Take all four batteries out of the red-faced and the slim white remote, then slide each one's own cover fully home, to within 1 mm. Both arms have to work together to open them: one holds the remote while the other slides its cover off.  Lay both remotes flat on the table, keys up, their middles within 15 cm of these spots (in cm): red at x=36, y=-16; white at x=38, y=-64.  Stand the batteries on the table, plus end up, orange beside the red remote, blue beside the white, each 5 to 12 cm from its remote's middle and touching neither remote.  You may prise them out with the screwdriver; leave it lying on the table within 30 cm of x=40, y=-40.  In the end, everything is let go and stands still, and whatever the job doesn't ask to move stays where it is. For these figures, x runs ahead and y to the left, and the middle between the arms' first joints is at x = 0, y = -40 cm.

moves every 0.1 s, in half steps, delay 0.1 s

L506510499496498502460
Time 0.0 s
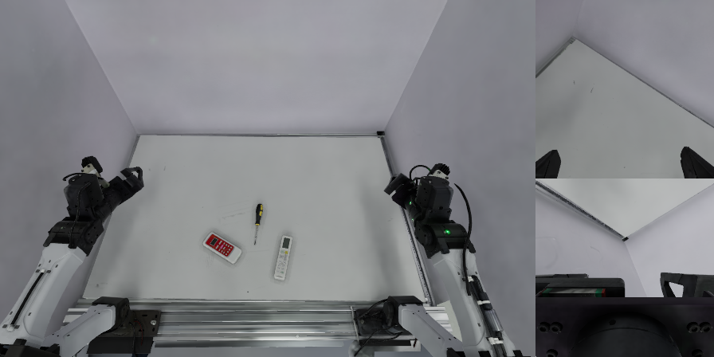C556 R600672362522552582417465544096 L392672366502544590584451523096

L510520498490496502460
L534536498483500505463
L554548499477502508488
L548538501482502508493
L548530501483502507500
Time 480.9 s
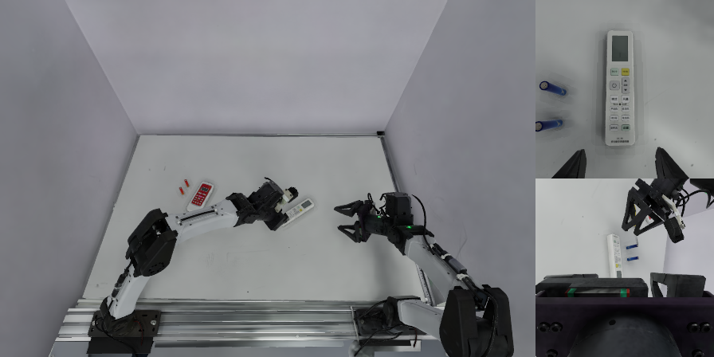C556 R555706352425552541473420553068 L508721365549581534557500418056

L503506501
L503504501
L503504501
L501504502
L503504501
L503504501
L503504501
L501504502
L501504502
L501504502
L501504502
L503504501
L497492508507492495540
L492482512511484489540
L469470504515472485526
L448446500522462480500
L435416495527456476500
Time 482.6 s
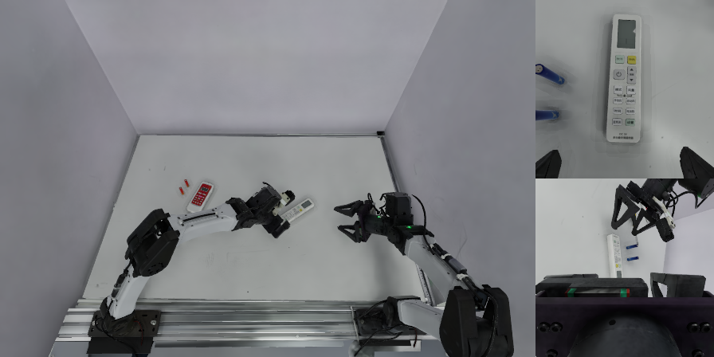C556 R555706352425552541473420553068 L502728363545581537563500423095

L438394492531456471500
L447402492529460472500
L440424487526462478500
L431444482521462482500
L423454477518462486500
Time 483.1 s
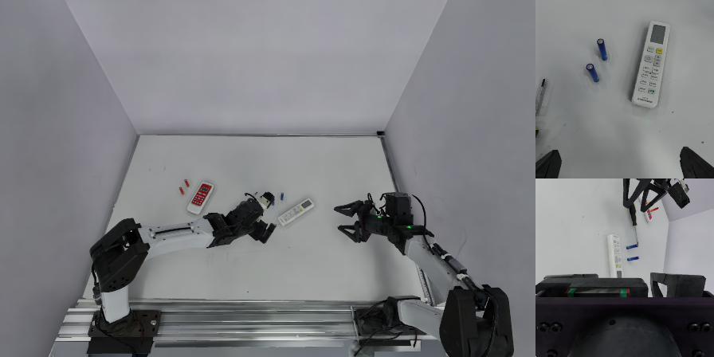C556 R555706352425552541473420553068 L489719357543571555578502437095

L421452473519464488500
L420448471521464487500
L420450471519466488500
L419458467518468490500
L421462468518470490500
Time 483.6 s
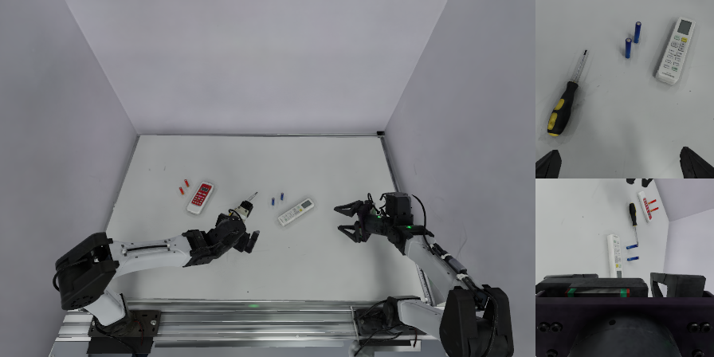C556 R555706352425552541473420553068 L474715348536566566587502451095

L428468470517474493500
L446474480513478495500
L456476484511482495500
L461480486509486496500
L462486482508488499500
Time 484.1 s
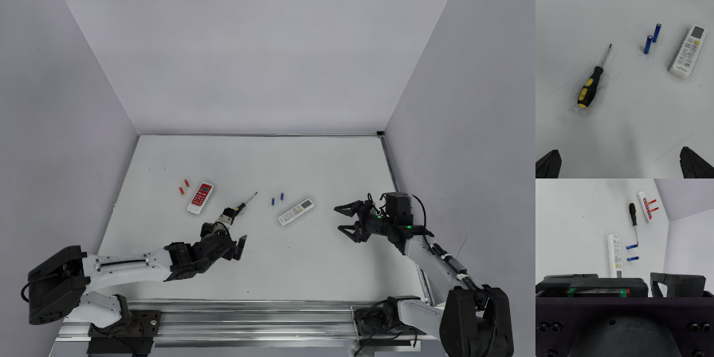C556 R555706352425552541473420553068 L465713342532562572591501459095

L465486484509490501500
L470486487509492501500
L472490490507492501500
L473490492507492501500
L473486492507490501500
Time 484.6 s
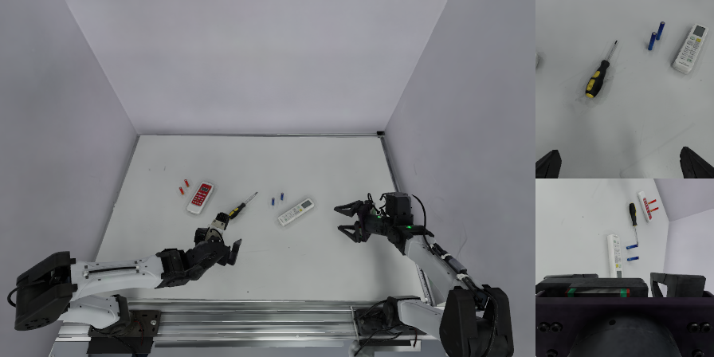C556 R555706352425552541473420553068 L462712339532560573592500460095

L472486490507490501500
L473488494507490501500
L475492498506492504500
L477496501505492507500
L480496500505494507500
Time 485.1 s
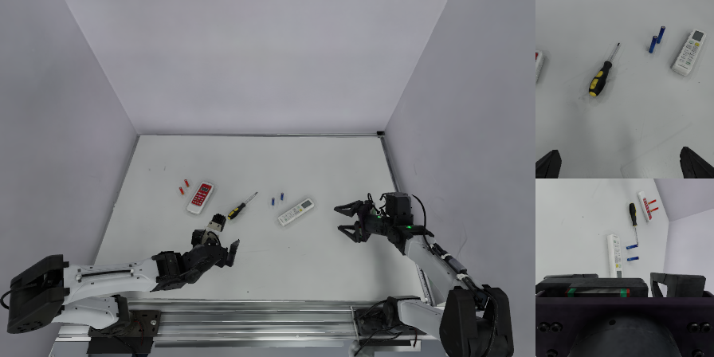C556 R555706352425552541473420553068 L461711338532559574592499461095

L480496500505494507500
L480496500504494505500
L483496501504494505500
L487498501502496504500
L494500501
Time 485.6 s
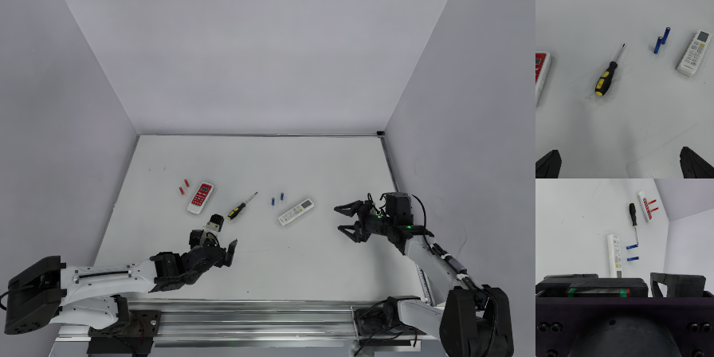C556 R555706352425552541473420553068 L458710338529558576593501463095

hold
hold
hold
L504498500
L504498500
L504498500
L504498500
L504498500
L504498500
L504498500
L504498500
L504498500
L504498500
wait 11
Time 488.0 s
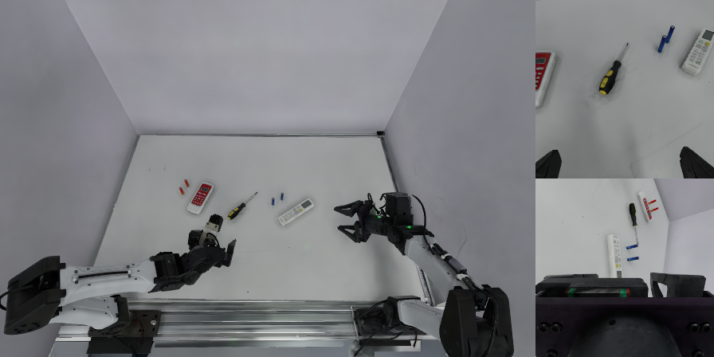C556 R555706352425552541474420553068 L458710338528558576593502464095

hold
hold
hold
hold
hold
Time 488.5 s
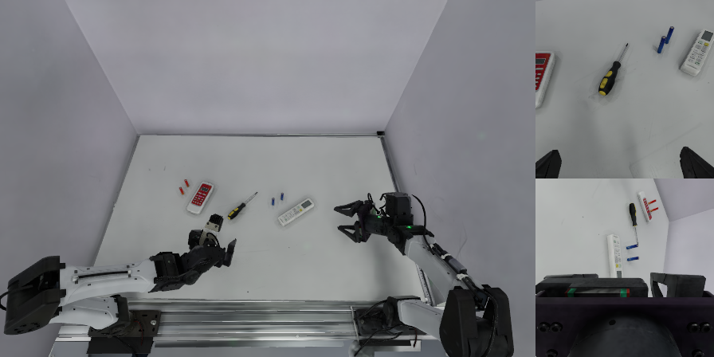C556 R555706352425552541474420553068 L458710338528558576593502464095

done
